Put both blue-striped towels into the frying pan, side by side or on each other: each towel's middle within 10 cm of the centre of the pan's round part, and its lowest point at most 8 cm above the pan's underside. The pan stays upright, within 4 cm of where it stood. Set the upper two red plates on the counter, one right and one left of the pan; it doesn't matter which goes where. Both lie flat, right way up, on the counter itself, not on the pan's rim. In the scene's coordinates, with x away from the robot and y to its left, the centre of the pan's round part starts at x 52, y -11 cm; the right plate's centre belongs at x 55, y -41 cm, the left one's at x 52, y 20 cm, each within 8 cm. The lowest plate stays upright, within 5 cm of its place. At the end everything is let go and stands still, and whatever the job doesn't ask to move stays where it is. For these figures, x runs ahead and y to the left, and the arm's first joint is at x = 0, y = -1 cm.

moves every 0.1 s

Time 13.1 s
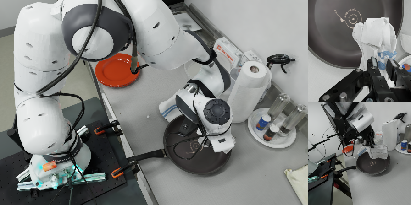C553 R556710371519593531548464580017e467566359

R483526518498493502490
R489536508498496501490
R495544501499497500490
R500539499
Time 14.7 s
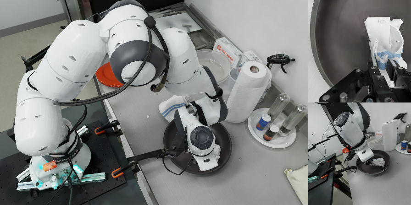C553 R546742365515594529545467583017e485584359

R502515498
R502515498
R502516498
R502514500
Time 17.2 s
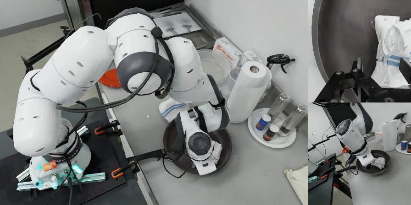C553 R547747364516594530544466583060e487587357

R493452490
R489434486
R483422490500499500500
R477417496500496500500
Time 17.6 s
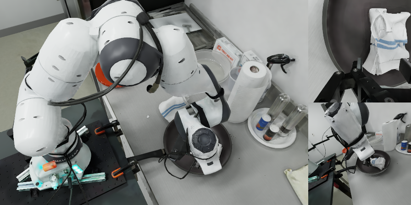C553 R548733359517594529542467584060e480577355

R472436516498490501500
R469458533497485501500
R472478532497487502500
R474492535495486502506
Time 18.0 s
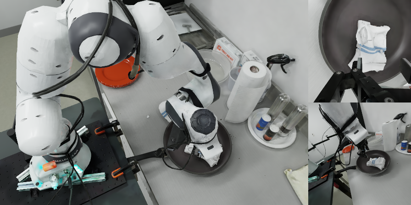C553 R542720368513595529530468590060e469567357

R478498534494484501506
R484499526494487500505
R486499529493486499500
R486499532493484498500
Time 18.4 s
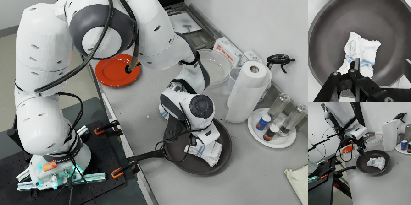C553 R537721378507596527514473595066e467566361

R489498526494487498500
R488499530493486498505
R488500533493484498505
R490500526494487498500
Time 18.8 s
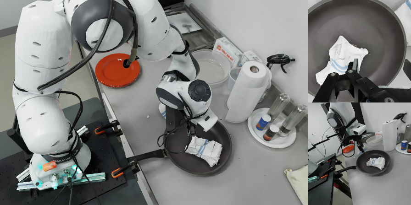C553 R534721389503597523497477597071e465566366

R490501529493486498500
R489502531492484497500
R492503525493488498500
R492504529493486497505
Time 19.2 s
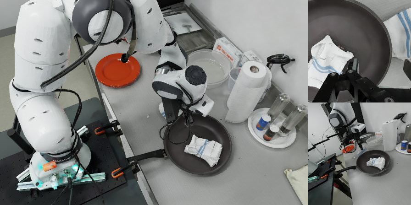C553 R530721399501598519481482596071e463567371

R492505531493484497505
R496504525494487497500
R497504530493486497500
R497505534493484497500
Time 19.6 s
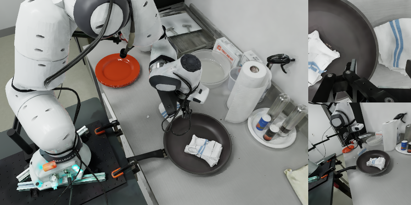C553 R526721408500599514464487593076e461567376

R498505528494487498500
R496505533494486498505
R495505533493485499505
R497504529494487499500
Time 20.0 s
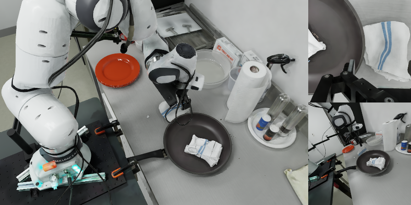C553 R523722418500600508449493586082e459569381

R497504528495488499500
R498504524495490499500
R499504521495491500500
R500503518495492500500
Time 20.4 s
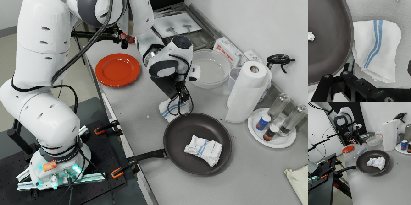C553 R521723426500600505439496579081e457571385

R501502515496494500500
R501502512496495499500
R501502510497496499500
R501502510497497500500
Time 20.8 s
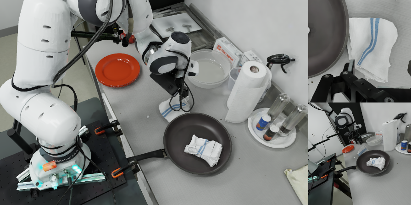C553 R520723430500600503434498575081e456572388

R501502510497497500500
R501501510497497500500
R502501508497498499500
R502501505
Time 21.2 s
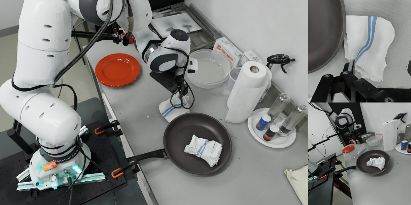C553 R520723432500600502431499572081e456572389

R503501502
R503501501
R504501500
R504500501
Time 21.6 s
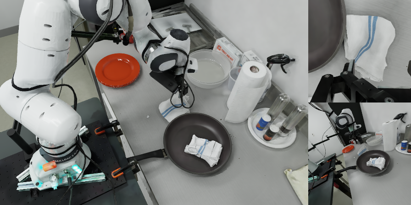C553 R520724432500600501431499572081e456572390

R503500501
R501501501
hold
hold
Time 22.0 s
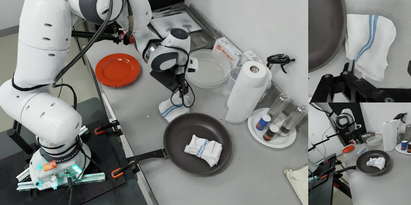C553 R520724433500600500431500573081e456573390

hold
hold
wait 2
R507508506
R513516512
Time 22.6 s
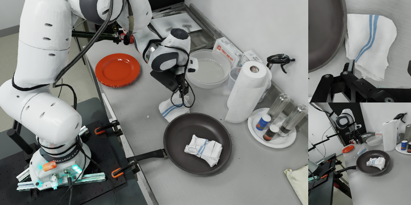C553 R521724433500600500431501573081e456574391

R520527517500501501500
R523536520
R520540518
R515541515
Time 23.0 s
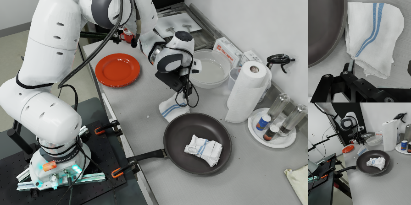C553 R526732437501600498431502572081e460581396

R509538511502502501500
R505534509503502501500
R504531508504502500500
R503530507504502500500
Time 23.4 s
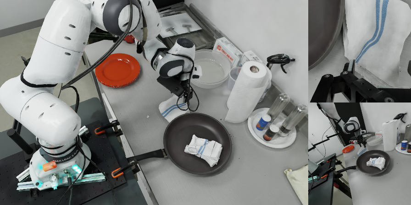C553 R527742438500600496431502572081e464589399

R503529507504502500500
R503529507504502500500
R503521507505502499500
R503514507505502499500
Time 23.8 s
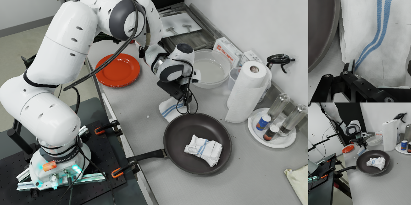C553 R527749438499600496431502572081e467594401

R503507506504502499460
R503504505504502499460
R503503504504502499460
R500505501504502500460
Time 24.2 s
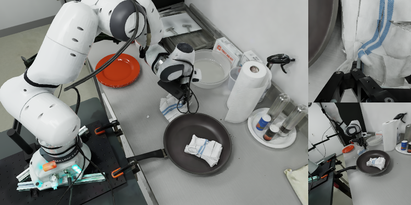C553 R529748440500600497431502572057e467595401

R498507499503502500460
R497509499503502501460
R495511498503502501460
R495511498503502501460
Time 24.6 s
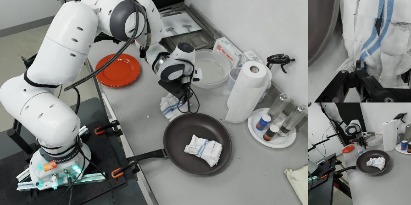C553 R529747440501600498431502573050e467594401

R495511498502502501460
R495511498502502501490
R495511498502502501490
R495511498502502501490
R495511498502502501490
R494496500502502501490
R494482501502502501490
R493462503
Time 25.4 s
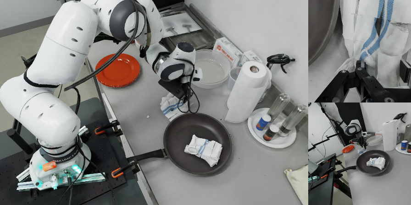C553 R530746440501600498432502573049e466593400

R491444504
R489428503
R487419501
R486416497
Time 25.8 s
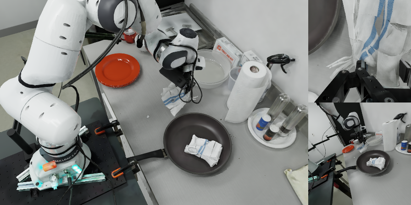C553 R531729443501600499432502574049e461583397

R485416493
R485428491
R486440491
R486462492
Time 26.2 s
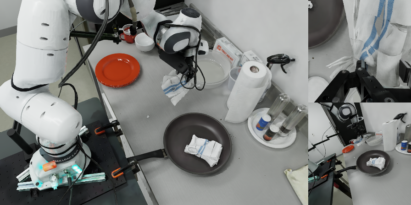C553 R530709443501600499433501574049e455572389

R488480493
R489492494
R490497495
R492497496
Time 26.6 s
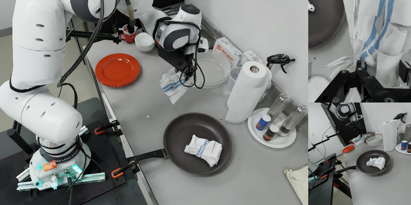C553 R529706442500600499433501574049e453569387

R493496497
R494495498
R496495498
R498496499
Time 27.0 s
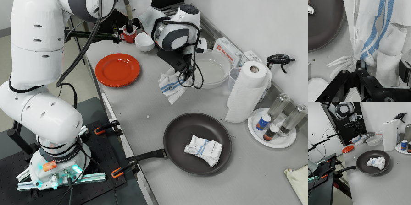C553 R527705442499600499433500574049e452568386

R500498500
hold
R502501501
R502502501
R502502501
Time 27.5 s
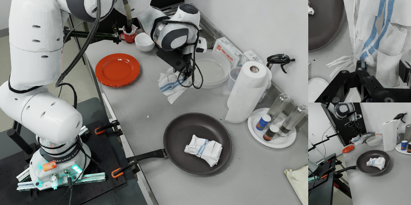C553 R527704441499600499433500574049e452567386

R502502501
R502502501
R501502501
R501502501
R501502501
R504501488
R508501475
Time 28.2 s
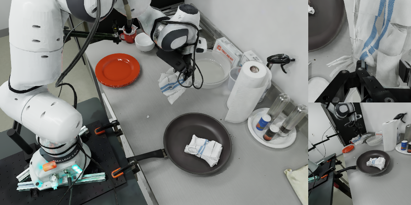C553 R527705440500600499433500574049e452567385

R511500461
R513498452
R512494450
R510492450
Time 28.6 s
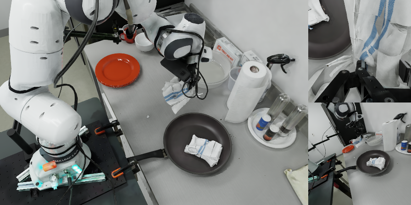C553 R532706428500600498434502575049e454566382

R508490451502498501490
R507490452502498501490
R508491451502498500490
R508491451
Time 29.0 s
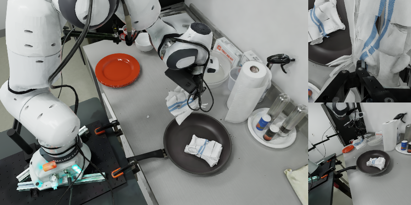C553 R535706413500600498435502576048e455564376

R508492451
R508496452
R509501453
R508503458
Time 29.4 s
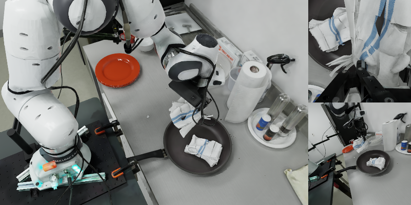C553 R539706399501600498435502576048e456563372

R506517470
R504529482
R503533493
R503542500
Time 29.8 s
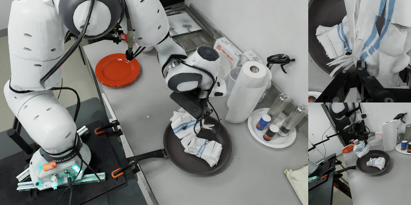C553 R539712392501600498434502575048e460565371

R505548503
R507541504
R510541504
R513539505
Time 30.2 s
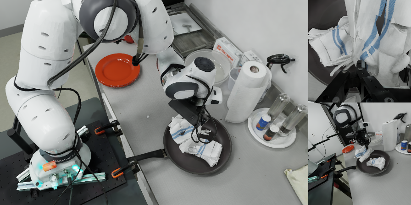C553 R539724392501600498434502575048e466571375

R513531505
R513529506
R513526506503500501490
R512524507503500501490
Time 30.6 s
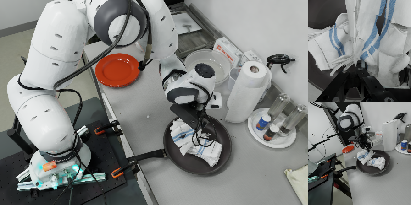C553 R540732392501600497434502575048e471577378

R511520506503500501490
R510518505
R509516505
R508516504
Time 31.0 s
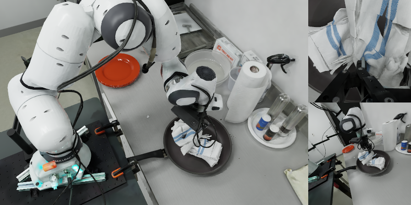C553 R542735393501600498434502575048e474580379

R507516503
R507517503
R507518503
R506516502
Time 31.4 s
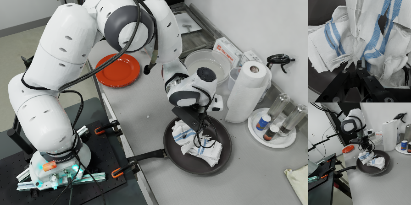C553 R543737394501600498434502575048e475581379

R505514501502500501537
R504513501502500501537
R504512501502499501537
R504511501502499501530
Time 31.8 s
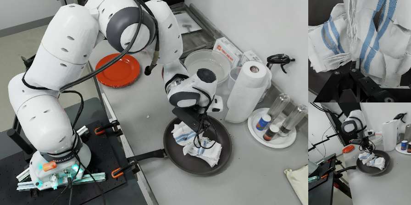C553 R543739393500600498434502575068e476583379

R504508502503500501521
R505505502503500501512
R504502501
R502500501
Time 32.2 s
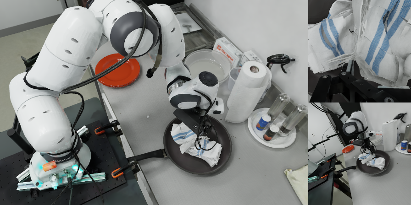C553 R544741394500600500434500575085e478585379

hold
R498499501
R498499501
R498499500
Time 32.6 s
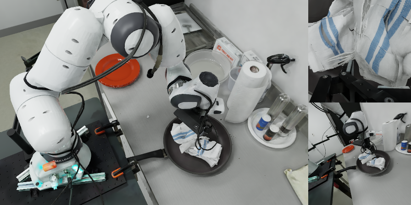C553 R544741394500600501434500575085e478585378

R498499499
R498499499
R498499499
R498499499
R498499499
R498499499
R498499499
R498499499
R498499499
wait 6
R500484500
R500471500
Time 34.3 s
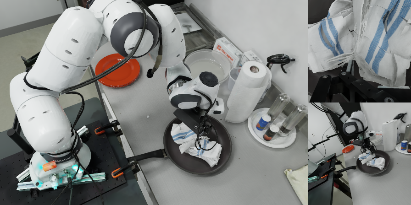C553 R544740394499600501434499575085e477583378

R500449500
R498433500
R488432509503503501494
R477437517506506503494
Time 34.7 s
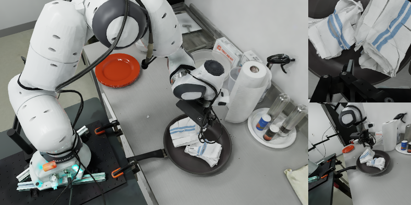C553 R544724396499600503434497575081e470574375

R467458524510510505486
R461477529513513507491
R468492525511511506492
R470499525511511506491
